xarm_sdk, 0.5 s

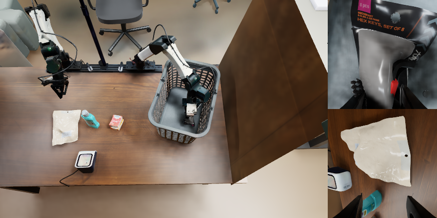R 288 -181 139, 66 1 -75, -75 -1 -66, 45. L 367 566 48, 41 -1 -91, -4 -100 0, 34. Camera 919 392 1192, -45 1 -89, 0 100 1
right.set_servo_cartesian([288.3, -180.9, 139.3, -138.7, -0.1, -89.1])
right.set_gripper_position(363)
left.set_servo_cartesian([366.8, 566.3, 48.3, -179.9, -24.4, -2.4])
left.set_gripper_position(278)

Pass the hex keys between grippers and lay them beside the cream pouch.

right.set_gripper_position(371)
left.set_servo_cartesian([366.5, 558.9, 71.9, -181.0, -23.9, -2.4])
left.set_gripper_position(203)
